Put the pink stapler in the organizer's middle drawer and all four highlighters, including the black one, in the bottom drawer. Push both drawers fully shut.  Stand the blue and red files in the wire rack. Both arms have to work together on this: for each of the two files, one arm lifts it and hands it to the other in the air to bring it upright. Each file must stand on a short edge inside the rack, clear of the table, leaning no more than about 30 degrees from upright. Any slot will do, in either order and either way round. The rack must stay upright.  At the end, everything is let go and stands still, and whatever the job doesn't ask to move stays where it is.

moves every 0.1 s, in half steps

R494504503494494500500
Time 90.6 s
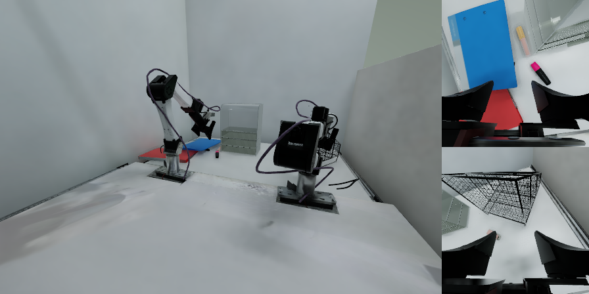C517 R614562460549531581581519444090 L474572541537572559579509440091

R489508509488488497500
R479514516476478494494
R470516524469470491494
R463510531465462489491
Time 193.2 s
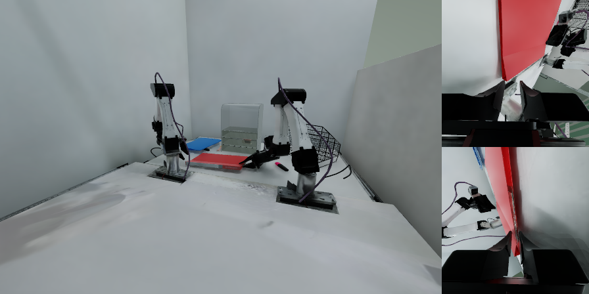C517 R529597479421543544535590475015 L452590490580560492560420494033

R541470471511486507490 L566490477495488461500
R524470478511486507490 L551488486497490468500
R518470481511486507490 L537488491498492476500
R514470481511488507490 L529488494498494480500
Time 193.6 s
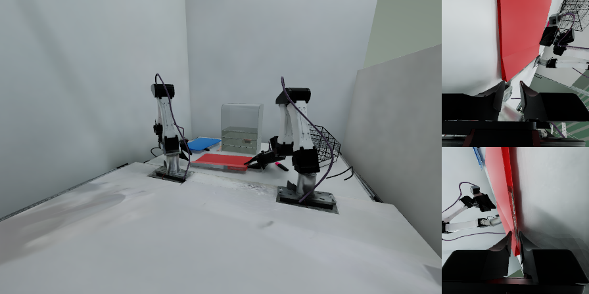C517 R534597477421543544535590475015 L457590489584553494553415496033

R514470481511488507490 L525490492497496484500
R513470483512490505490 L523490490495496484500
R511470485512490505490 L521490490495496484500
R511472485512490505490 L521490488493496485500
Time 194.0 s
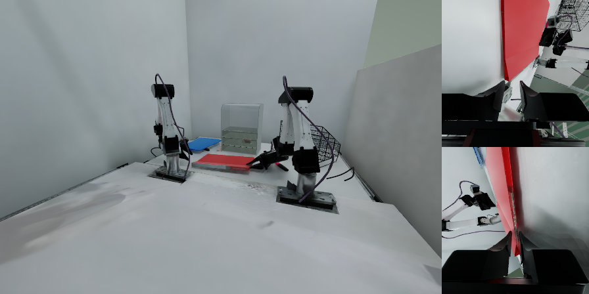C517 R537597475421543543535590475015 L458590489586551494551414496033

R513472487512490505490 L519490490495496488500
R507472489514490505490 L513490493497498492500
R503472492514490505490 L506492497499498494500
R497472494512490505490 L504494498
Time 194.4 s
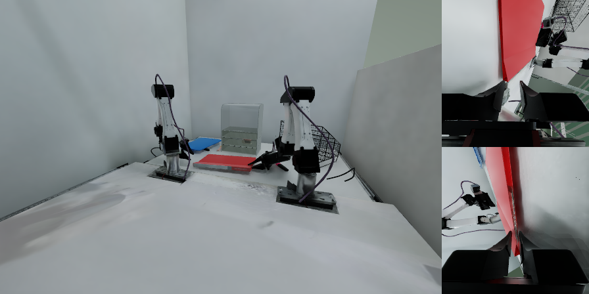C517 R539597475421543543535590475015 L460589488588547495547412497033

R497472494512490505490 L502496496
R496472496512490505490
R494474496514490505490
R494474496514492505490
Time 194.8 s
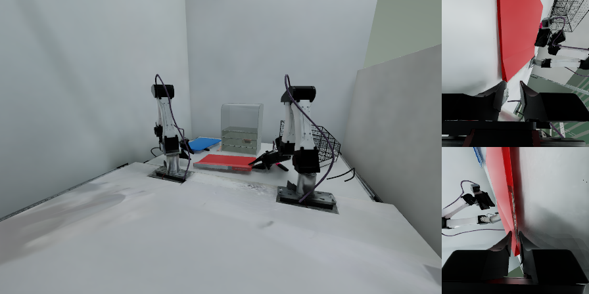C517 R539597474420543543536590475015 L460589488589546495546411498033

R494476498511492507490
R494478500512492505490
R494482505512494505490
R496488506510496503490
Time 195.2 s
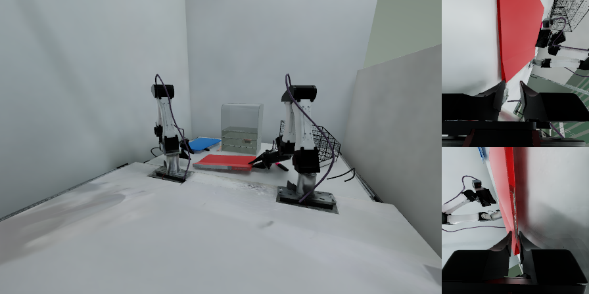C517 R539594473418540541534592479014 L460588488589546495546411498033

R497492508508498503490
R499496508
R500500506
R501502506
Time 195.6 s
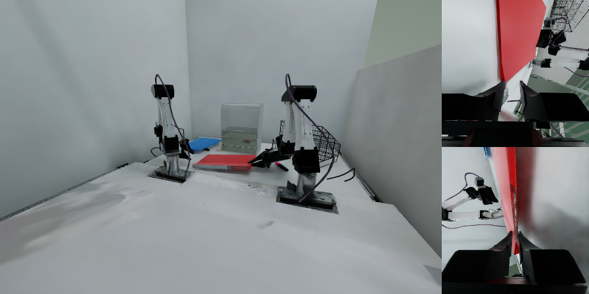C517 R538593473417537541533593483012 L460588488589546495546411498033

R501504506
R502506504
R502506504
R502506504
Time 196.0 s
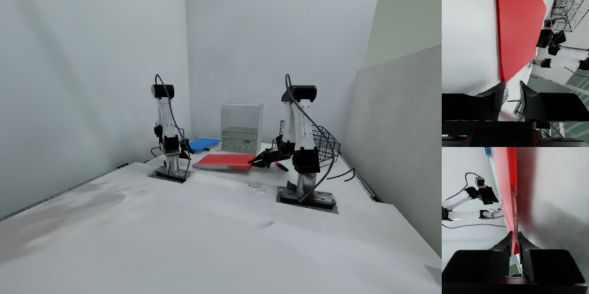C517 R538593473417537541533593483012 L460588488589546495546411498033

R502506504
R502506504
R502504504
R502504504
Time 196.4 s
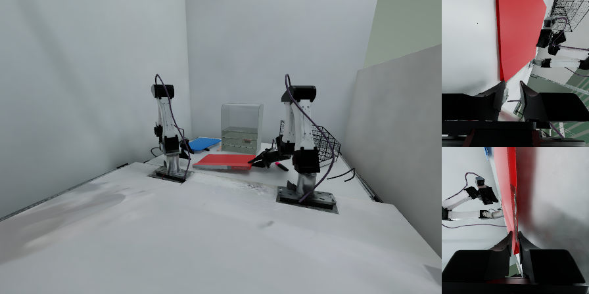C517 R538593474417537541533593484012 L460589488588546495546411498033

R502504502
R502504502
hold
R502504500496502498521
R502504500496502498521
R500502498496502498519
R496494498
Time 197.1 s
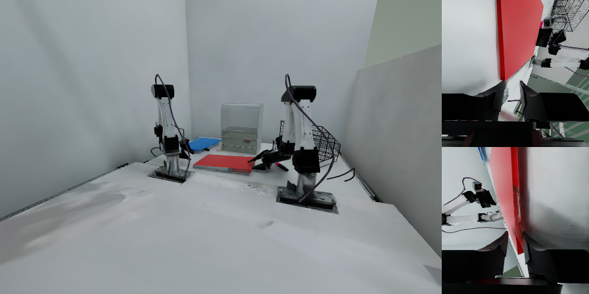C517 R539595474419541543535591479032 L460589488588546495546411498033

R496488498504496504500
R496486500506496504500
R496486500506496504500
R500486496502496498500
R509486493499496492500
R521482486492496479507
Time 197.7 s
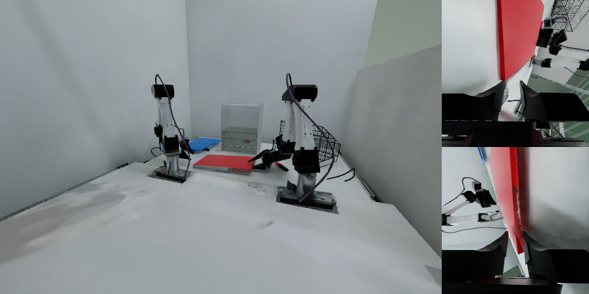C517 R539594474419542542536591479032 L460589488588546495546411498033

R534484481487496467507
R534490479491490457509
R530500472496484452500
R521510468502476452505
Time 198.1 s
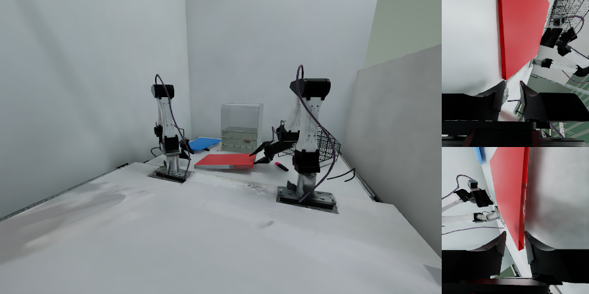C517 R542587475424551541548586483041 L460589488588546495546411498033

R515514467508472454500
R507508468516466455500
R504504474520466455500
R506500480524464458505
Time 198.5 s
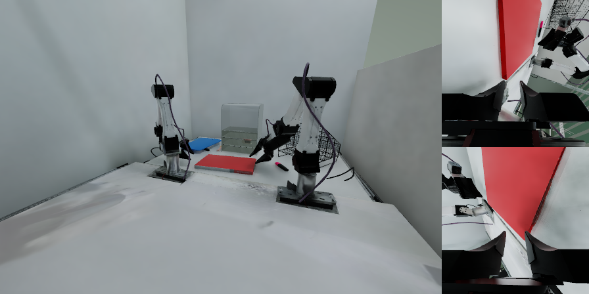C517 R542585472430562535566575499044 L460589488588546495546411498033

R509498487528464458505
R513504491527462460505
R515508491527458462500
R516512495527456466500
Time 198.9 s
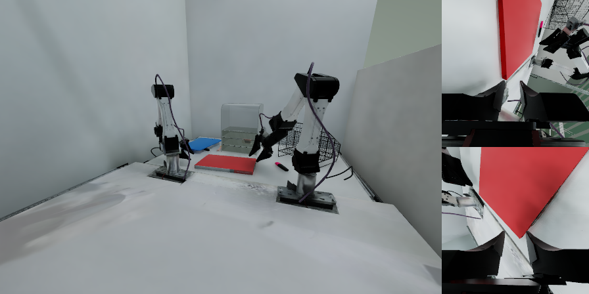C517 R542584472434568532575563521048 L460589488588546495546411498033

R518514496527454468500
R518516496525452468500
R516518495525450468500
R514522495523448468500
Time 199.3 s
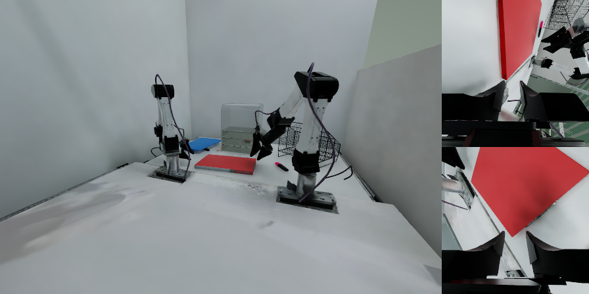C517 R543583473435571528574550545048 L460589488588546495546411498033

R517524493523448468500
R517524493523450468500
R519522494523450470500
R518520496523450470505
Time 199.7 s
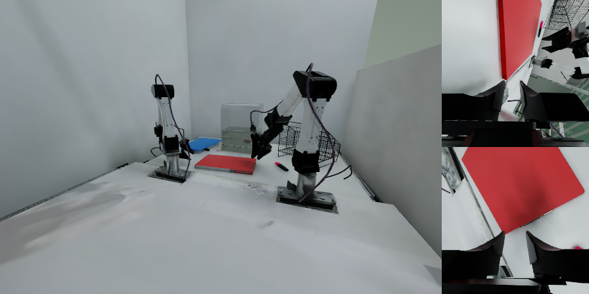C517 R544584473438575523566535566049 L460589488588546495546411498033

R518518497523448470505
R518518496523448468505
R516518495523448468500
R518520496523448468500
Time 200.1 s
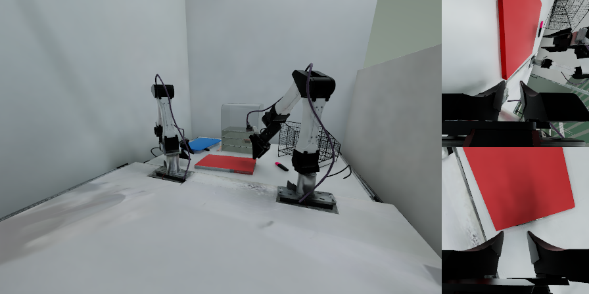C517 R545585474442579520552518583054 L460589488588546495546411498033

R518520496523450468500
R514536497518456471500
R508546499514464477500
R504554498510472481500
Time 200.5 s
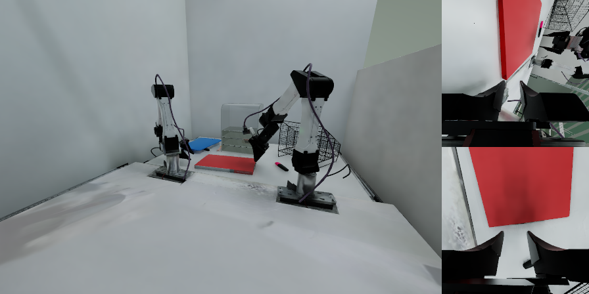C517 R546587474446582517538506592054 L460589488588546495546411498033

R504548500507480485500
R502542500505488488500
R504542494503492490500
R505544490499494492500
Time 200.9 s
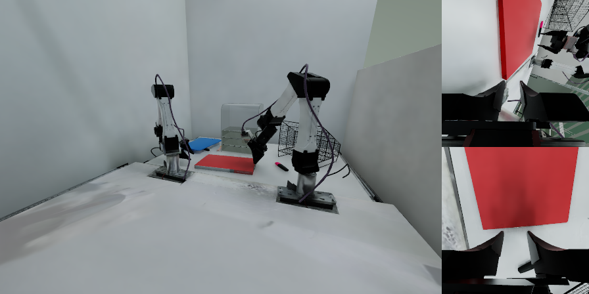C517 R545591475447583517532501595054 L460589488588546495546411498033

R505544488497496492500
R503542490497496492500
R503542490499496494500
R505538486497498494500
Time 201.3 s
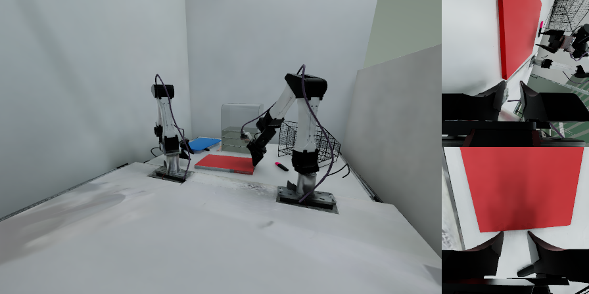C517 R544594476447583516531501595054 L460589488588547495546411498033

R507534485497498494500
R507526487497498494500
R507524487497498494500
R507524483495498494500
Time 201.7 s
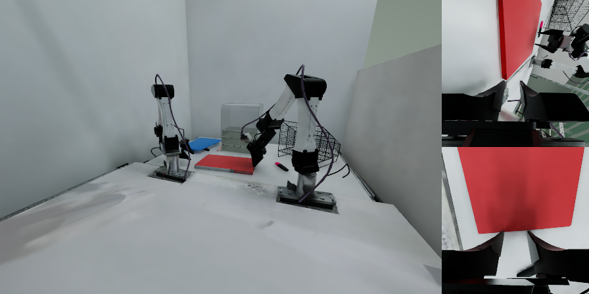C517 R544595476447583517531500595054 L460589488588547495546411498033

R507524483495498492500
R507522483495498494500
R505514488496498496500
R505508492
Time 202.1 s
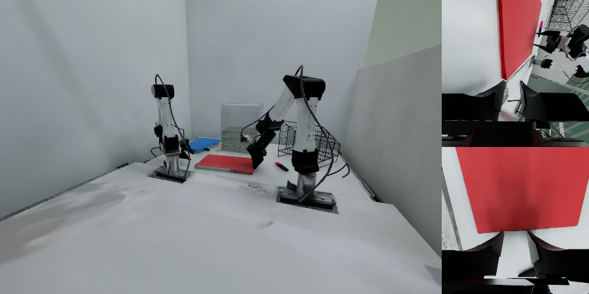C517 R545597475449585516531501595054 L460589488588547495546411498033

R502504494
R502504496
R502504496
R502502496
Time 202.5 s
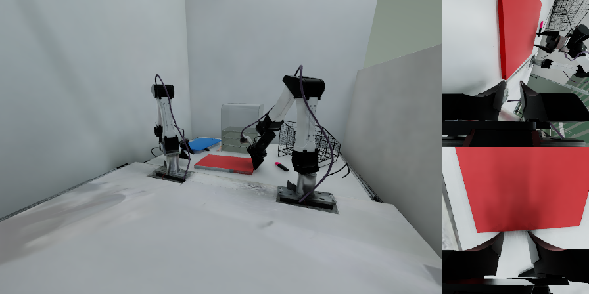C517 R545598474450585515530501595054 L460589488588547495546411498033

hold
R500494502
R500494502
R500494502
R500494502
R498494502
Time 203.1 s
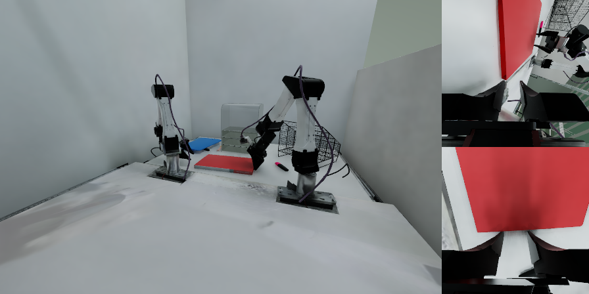C517 R545599474450585514530502595054 L460589488588547495546411498033

R498494504
R498494504
R498494504
R498494504
R498494504
R498494504
R498494504
R498496504
R500498504
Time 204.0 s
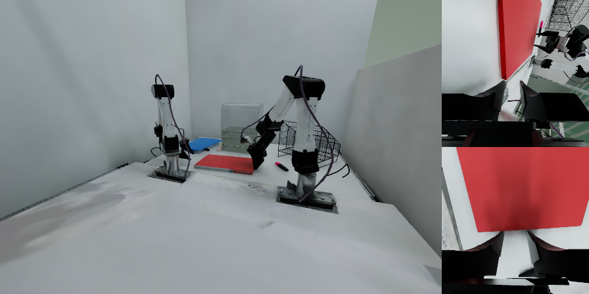C517 R545598474450585514530502595054 L460589488588547495546411498033

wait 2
L502502500
L504504500
L506510499
L510512497500498500500
L510512497
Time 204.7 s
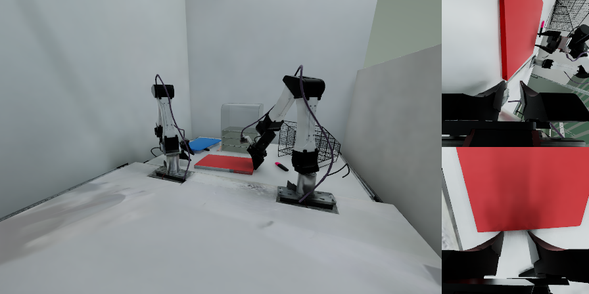C517 R545598474450585514530502595054 L461590487588547495547412498033

L512512501
L512514503500496498500
L512512505
L514512505500494498500
